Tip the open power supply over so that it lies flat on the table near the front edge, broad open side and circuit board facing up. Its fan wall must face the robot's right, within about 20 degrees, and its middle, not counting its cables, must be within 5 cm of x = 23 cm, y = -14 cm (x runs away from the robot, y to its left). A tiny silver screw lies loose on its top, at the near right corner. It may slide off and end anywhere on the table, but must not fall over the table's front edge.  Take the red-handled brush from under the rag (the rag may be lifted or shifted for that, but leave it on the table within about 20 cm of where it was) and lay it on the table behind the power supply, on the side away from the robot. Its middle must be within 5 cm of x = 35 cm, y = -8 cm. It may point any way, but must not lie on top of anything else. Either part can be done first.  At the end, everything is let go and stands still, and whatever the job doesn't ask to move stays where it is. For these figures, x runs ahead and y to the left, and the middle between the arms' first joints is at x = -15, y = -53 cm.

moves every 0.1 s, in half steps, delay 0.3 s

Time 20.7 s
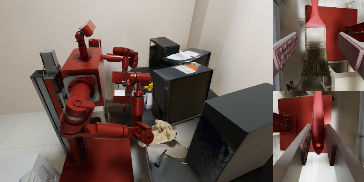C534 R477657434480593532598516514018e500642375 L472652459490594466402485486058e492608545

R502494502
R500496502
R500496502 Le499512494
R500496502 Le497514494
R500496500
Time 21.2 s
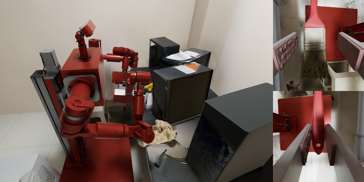C534 R477656435481593532598516513018e500640376 L472652459490594466402485486058e492608545

R500496500
R502496502
R502494502
R500494502
R500496502
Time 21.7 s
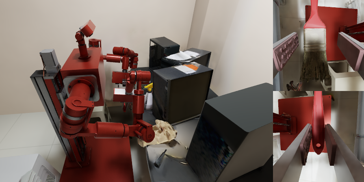C534 R477655435481593531598516513018e501640376 L472652459490594466402485486058e492610544

hold
L500500500500500500460
L500500500500500500460
L500500500500500500460
L500500500500500500467
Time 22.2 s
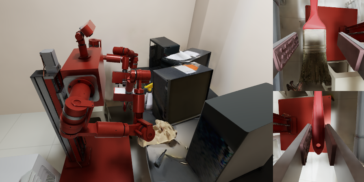C534 R477655435481593531598516514018e501639377 L473652459490594466402485486043e492610544

L500500500500500500467
L500500500500500500467
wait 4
R500498500500500500518
R500498500500500500518
R500500500500498500512
hold
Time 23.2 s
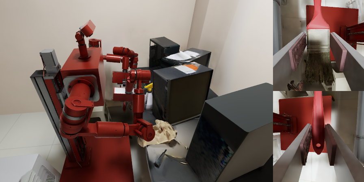C534 R477654436481593531598516513023e501639377 L473652460491594466402485486034e492610544

hold
hold
R501492496500500500519
R501484490500500500519
R502478486500500500527
R502478486500500500521
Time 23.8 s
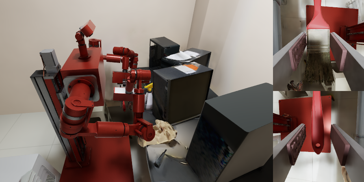C534 R478654435480593531598516513048e501638377 L473652460491594466402485486034e492610544

R502478488500498500526
R502480488502498500518
R501488494502500500506e513488492
Re511490491
hold
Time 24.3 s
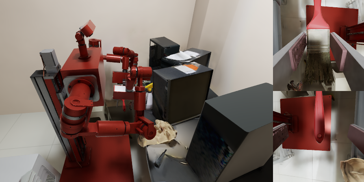C534 R478648432480593532598516514094e503635378 L473652460491594466402485486034e492610544

hold
hold
L503500505e499502506
L517500521500498502490e496506526
L532502543499496506490e491508551
L545502567497496506490e484512574
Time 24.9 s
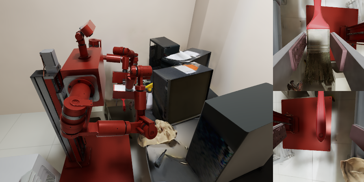C534 R478647432480593532598516514094e504634378 L473652460491594466402485486034e491610547

L553500586497496506490e473514593
L556500605497494508490e461512604
L552500620493492509490e447512616
L544498633491492507490e432512622
L535494642489492505490e419508618
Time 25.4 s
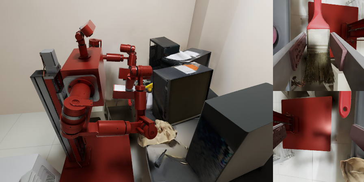C534 R478647432480593532598516514094e504634378 L485652478487592464403480485034e485613564

L524490647487492504490e408504612
L510488645486492502490e398500605
L499486639486492498490e392496592
L490482630489490494490e392492578
L482480617489492492490e396488562
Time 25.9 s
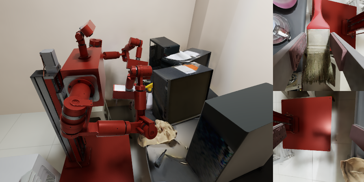C534 R477647432480593532598516514094e504634378 L493650515486587453405475482034e464614593

L478480600489494492490e407488547
L479482580493494493490e423488534
L482486556495496495490e444488522
L489490533e466492511
L496496514e487498504
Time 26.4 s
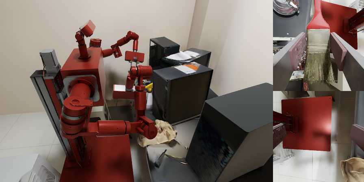C534 R477647432480593532598516514094e504634378 L489645543494583444404479479034e441612609

hold
hold
hold
hold
L516504504501498496490e502500500
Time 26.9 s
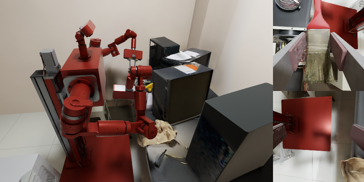C534 R477647432480593532598516514094e504634378 L487644548495582443405479478034e436611611

L560514519501492490490e515502496
L611528542504486484490e534504489
L642544564511484479490e547504482
L652556586519482478490e553502479
L643564601525484481490e554500475
L619562602526488486490e550500477
L587550587524492489490e539500479
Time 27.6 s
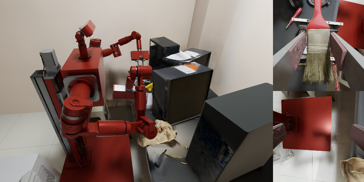C534 R477647432480593532598516514094e504634378 L516653562514586450406496466034e443612608

L549530555517496494490e522500487
L517510521508498497490e509500495
L503502505
L500502500
hold
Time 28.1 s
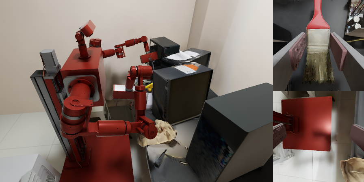C534 R477647432480593532598516514094e504634378 L535663580525591467409511461034e452612604

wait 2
L500508500
L500518500
L500524500
L500526500
L500526500
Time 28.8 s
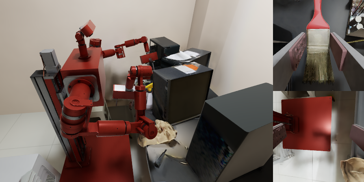C534 R477647432480593532598516514094e504634378 L536665580525591467409511461034e452612604

L498526500
L498526500
L500526500
L500526500
L500526500
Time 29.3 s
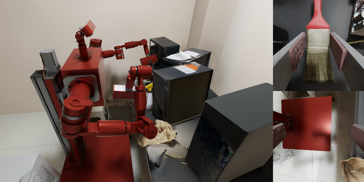C534 R478647432480593532598516514094e504634378 L536671580525591467409511461034e451615603

L500526500
L498526500
L498528500
L500528498
L500524498
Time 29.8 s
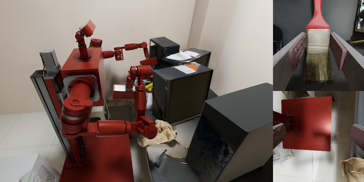C534 R478647432480593532598516514094e504634378 L536678580526591467409511461034e450617603

L500522500
L500518500
L498514500
L498512500
L500512500
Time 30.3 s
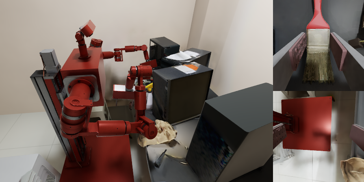C534 R478647432480593532598516514094e504634378 L536684580525591467409511461034e449620602

L500508500500500500514
L500502498500500500513
L500500500500500500509
hold
hold
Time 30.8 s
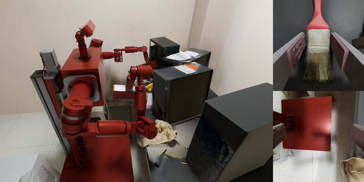C534 R478647432480593532598516514094e504634378 L536686580526591467409511461048e449620602

hold
L500492500
L500482500
L500478500
L500476500
L500476500
L500476500
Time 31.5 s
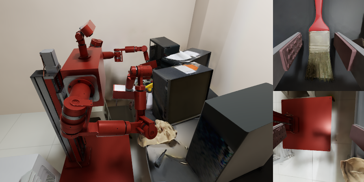C534 R478647432480593532598516514094e504634378 L536684580525591467409511461047e450620602

L500474502
L500474502
L498476502500500500506
L497476504500500500506
L497476504500500500507
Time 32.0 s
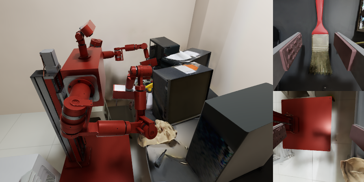C534 R478647432480593532598516514094e504634378 L536678580525591467409511461047e450617603

L499476504
L499476504500500500505
L498478502
L498488502
hold
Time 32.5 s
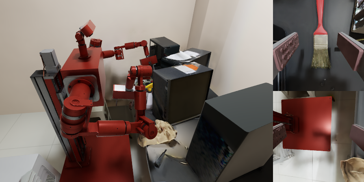C534 R478647432480593532598516514094e504634378 L535671581525591467409511461059e450615604

hold
hold
hold
hold
hold
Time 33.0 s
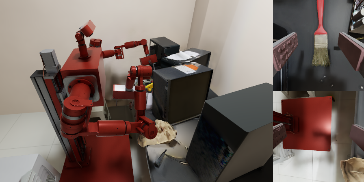C534 R478647432480593532598516514094e504634378 L535670581525591467409511461060e450614604

hold
hold
hold
hold
hold
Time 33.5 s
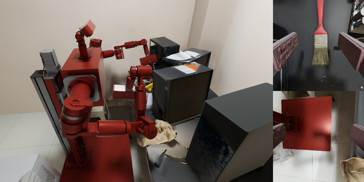C534 R478647432480593532598516514094e504634378 L535670581525591467409511461060e450614604

hold
hold
hold
hold
hold
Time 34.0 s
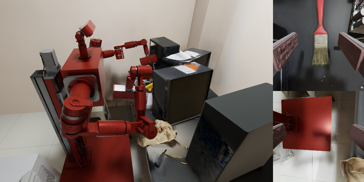C534 R478647432480593532598516514094e504634378 L535670581525591467409511461060e450614604

done
